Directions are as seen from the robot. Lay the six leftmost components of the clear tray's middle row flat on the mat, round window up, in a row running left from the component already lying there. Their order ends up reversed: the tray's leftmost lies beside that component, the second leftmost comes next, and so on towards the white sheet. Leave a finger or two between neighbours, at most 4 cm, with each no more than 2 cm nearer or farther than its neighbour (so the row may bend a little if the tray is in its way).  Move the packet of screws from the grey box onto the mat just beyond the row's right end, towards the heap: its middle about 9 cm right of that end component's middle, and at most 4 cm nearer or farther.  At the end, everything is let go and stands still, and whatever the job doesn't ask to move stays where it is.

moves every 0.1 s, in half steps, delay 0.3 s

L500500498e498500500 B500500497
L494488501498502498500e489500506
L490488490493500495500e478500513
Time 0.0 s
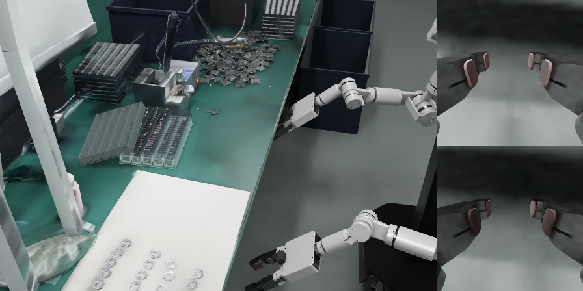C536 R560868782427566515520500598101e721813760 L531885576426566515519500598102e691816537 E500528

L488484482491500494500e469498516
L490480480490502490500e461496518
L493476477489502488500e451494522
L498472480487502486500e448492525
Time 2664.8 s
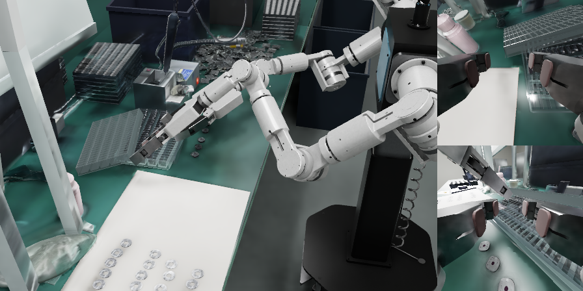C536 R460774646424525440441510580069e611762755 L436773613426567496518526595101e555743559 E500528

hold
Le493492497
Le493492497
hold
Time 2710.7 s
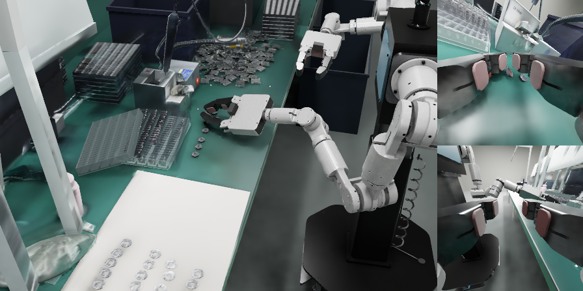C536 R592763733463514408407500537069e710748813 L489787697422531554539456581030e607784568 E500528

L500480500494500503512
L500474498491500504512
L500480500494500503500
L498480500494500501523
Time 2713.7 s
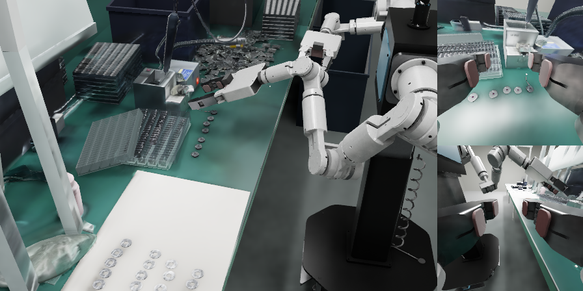C536 R592763732463514408407500537069e710748813 L484766690422550537540494592102e582762586 E500528

L502514477491494498500
L504512477491496498500
L504512477489496496500
L504512477489494496500e487482507
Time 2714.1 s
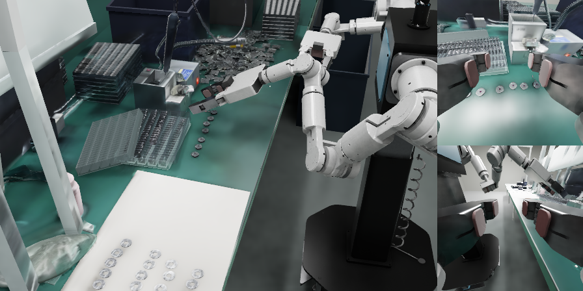C536 R592763732463514408407500537069e710748813 L484768686421553531536499593102e580760587 E500528

L501506485494496499500e486488501
L500504488494498499500
L502514479491496498500
L504516477489494496500
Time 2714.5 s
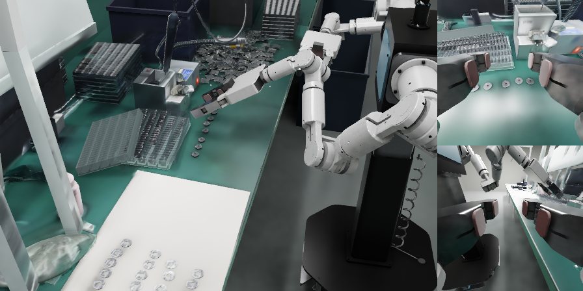C536 R592763732463514408407500537069e710748813 L485770681422557524533505594102e579757589 E500528

L504514479487494496500
L501508484491496498500
L500510488
L500516490
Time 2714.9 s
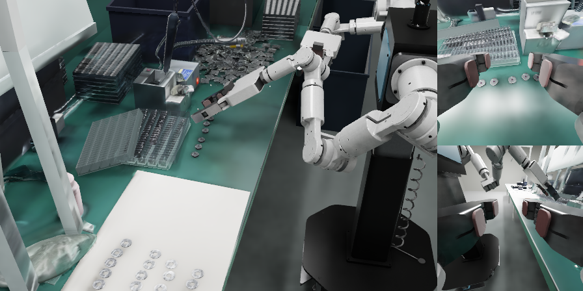C536 R592763732463514408407500537069e710748813 L486773676422561517530512595102e578755590 E500528

L500520492
L500518492498498500500
L500516492
L501514494
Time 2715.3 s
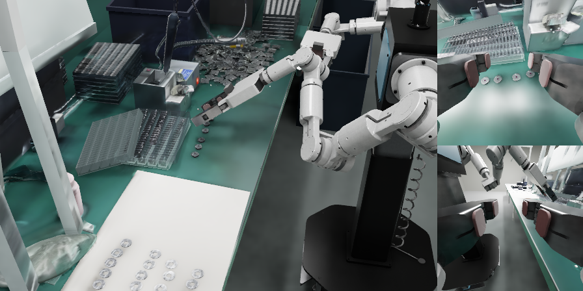C536 R592763732463514408407500537069e710748813 L485777674422561515529514595102e577754589 E500528

L501514494
L499512494
L499512496
L501510496e513512504
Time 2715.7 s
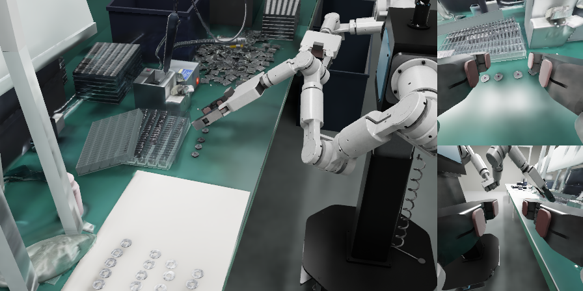C536 R592763732463514408407500537069e710748813 L486779672422561514528514595102e577756588 E500528

L501508496e515512503
L501510496
L500508498
L500508498
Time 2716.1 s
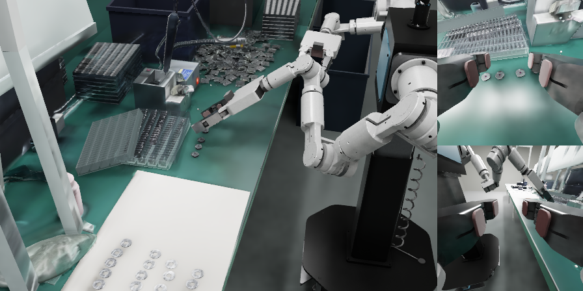C536 R592763732463514408407500537069e710748813 L485781671422561514528514595102e579758587 E500528

L500506498
L500506498
L500506498
L500506500e511506506
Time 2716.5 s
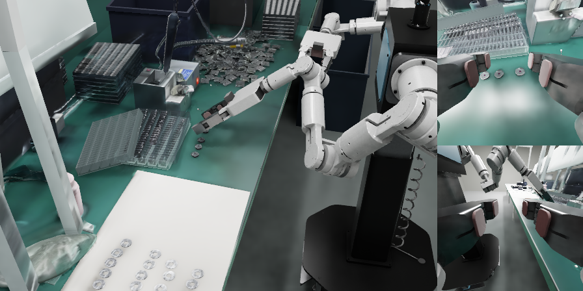C536 R592763732463514408407500537069e710748813 L486783671422561514528514595102e580759587 E500528

L500506500e511506506
L502508500
L500506498
L500506498
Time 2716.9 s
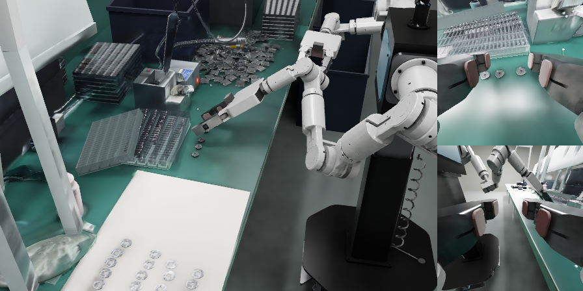C536 R592763732463514408407500537069e710748813 L486783671422561514528514595102e580760587 E500528

L500506498
L500506498
L500506500
hold
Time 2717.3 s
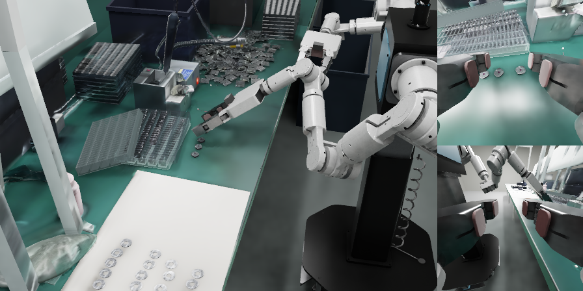C536 R592763732463514408407500537069e710748813 L486784671422561514528514595102e581761586 E500528

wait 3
L502506498
L502510498
L502512500
L502510500
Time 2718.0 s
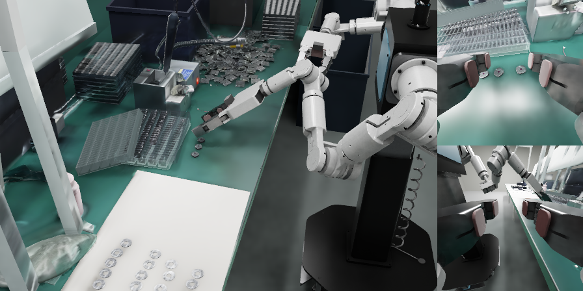C536 R592763732463514408407500537069e710748813 L486786670422561514528514595102e581761586 E500528

L502510500
L502510500e513508506
L500508498e516508507
L502510500
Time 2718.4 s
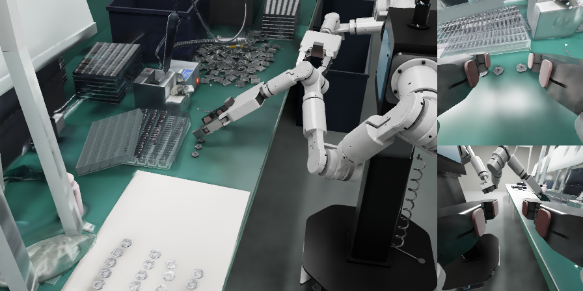C536 R592763732463514408407500537069e710748813 L486787671422561514528514595102e582763585 E500528

L502506498
L499502496
L499502494
L499502496
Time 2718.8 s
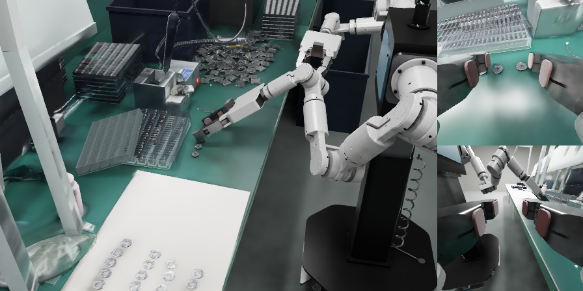C536 R592763732463514408407500537069e710748813 L486789670422561514528514595102e584764585 E500528

L499502496
L499500496
L499500494
L499502494
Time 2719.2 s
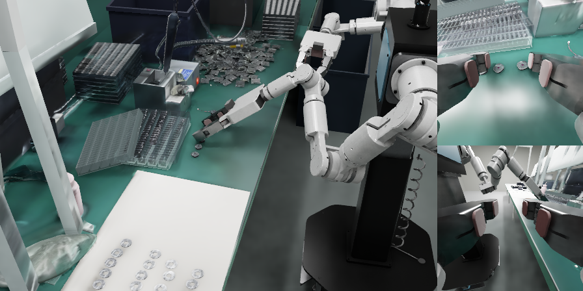C536 R592763732463514408407500537069e710748813 L486789670422561514528514595102e584764585 E500528

L499502494e509506504
L499502496e509506504
L501504496
L499500496
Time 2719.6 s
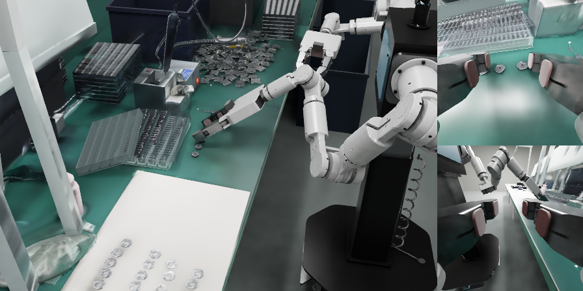C536 R592763732463514408407500537069e710748813 L485789668422561514528515595102e584765584 E500528

hold
hold
hold
hold
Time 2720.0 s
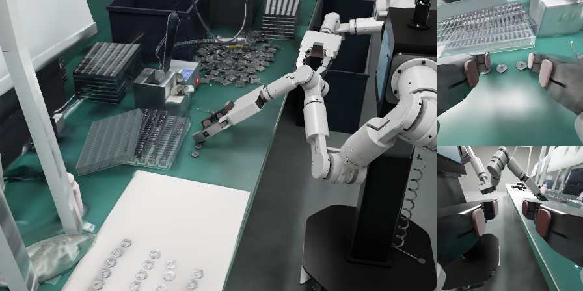C536 R592763732463514408407500537069e710748813 L485789668422561514528514595102e585765584 E500528

L500500502
L501500506
L500488508
L500478508
L500482518
L499488525
L501492524
L500492522
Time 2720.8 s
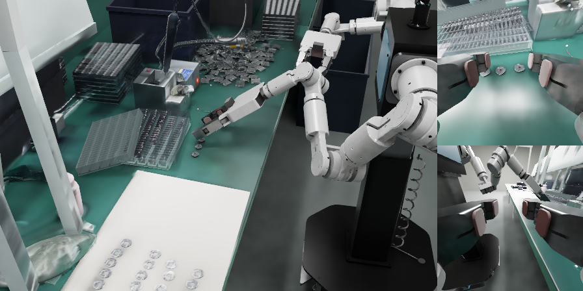C536 R592763732463514408407500537069e710748813 L486785671422561514529514595102e584763587 E500528

L500492520
L498494513
L498498511
L499502515
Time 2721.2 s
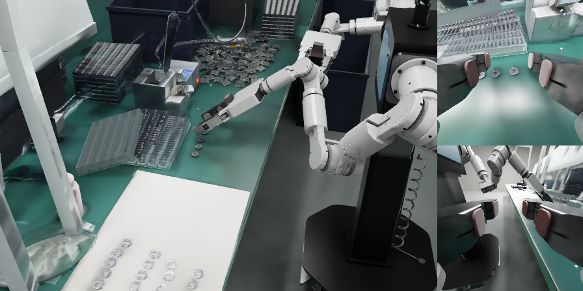C536 R592763732463514408407500537069e710748813 L486784675422561514528514595102e583760589 E500528

L499500515
L498500513
L500500510
L500500510
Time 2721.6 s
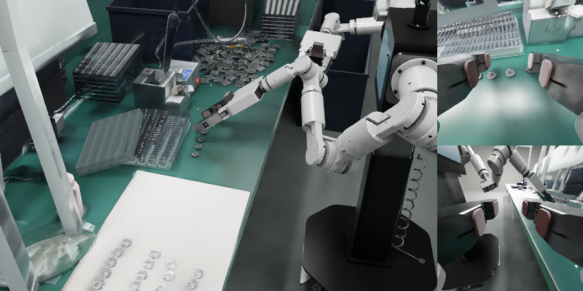C536 R592763732463514408407500537069e710748813 L485784677422561514528514595102e580757590 E500528

L500500510
L500500508
L500500508
L499500506
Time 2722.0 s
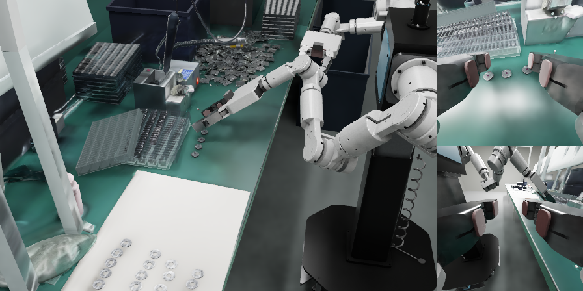C536 R592763732463514408407500537069e710748813 L485784679422561514528514595102e578755591 E500528

L499500506
L499502506
L499504504
L501504504
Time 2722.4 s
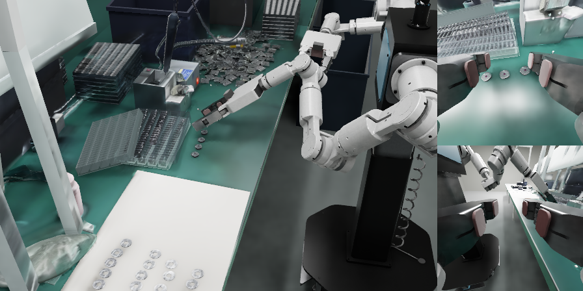C536 R592763732463514408407500537069e710748813 L485784681422561514528514595102e577753591 E500528

Re496476491 L501504504e516480497
Re496476491 L501504506e516480497
R500496498e495472485 L503502504e518470497
R498498498 L503502504
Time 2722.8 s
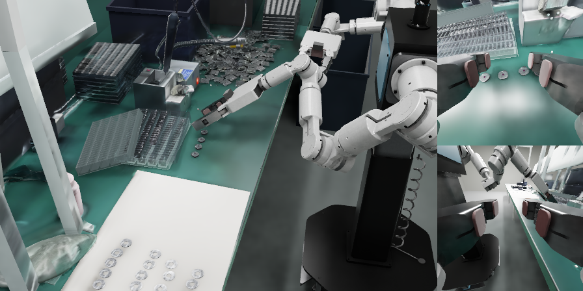C536 R592763733463514408407500537069e710746813 L485785682422561515529514595102e578752591 E500528

R502504500 L503502504
R502514500 L501502504
R500516500e496494491 L500502500e506486499
R500510500e497492493 L500504500e508486498
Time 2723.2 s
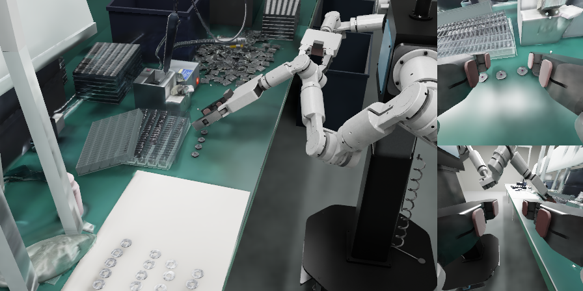C536 R592761733463514408407500537069e709743812 L485786683422561515529514595102e580749590 E500528

hold
R500506500
R500508500
R500508500
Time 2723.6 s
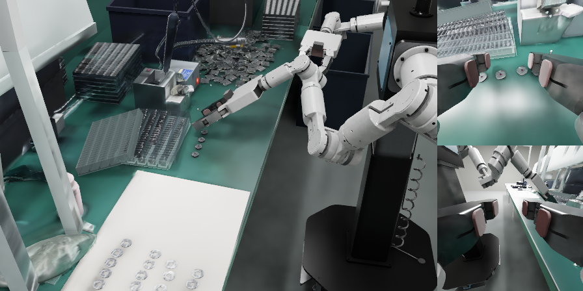C536 R592763733463515408407501537069e709742811 L485786683422561515529514595102e581748590 E500528

hold
hold
hold
hold
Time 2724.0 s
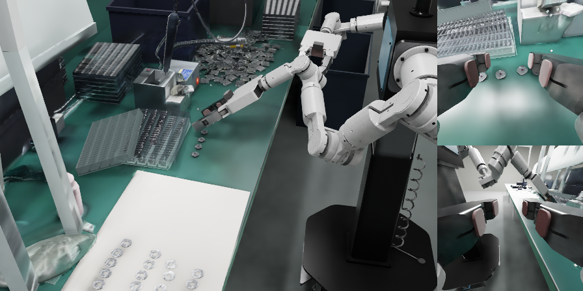C536 R592763733463514408407500537069e709742811 L485786683422561515529514595102e581749590 E500528

L500504500
L500508500
L502510502
L502510500
L501506496
L501500494
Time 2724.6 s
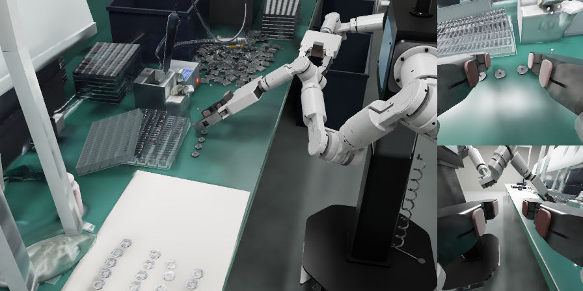C536 R592763733463514408407500537069e709742811 L485788683422561515529514595102e582749590 E500528

L501500494
L499498494
L498500492e516514499
L501500494e520516500
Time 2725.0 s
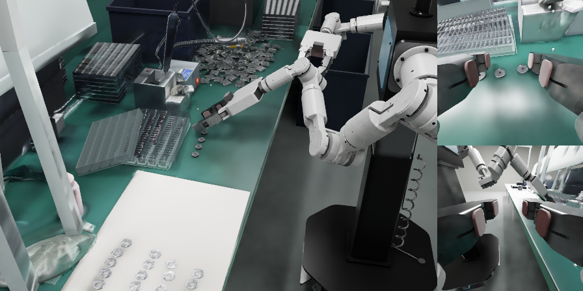C536 R592763733463514408407500537069e709742811 L485788682422561514528513595102e583750590 E500528

L502500498
L501496504
L496486503
L494474501
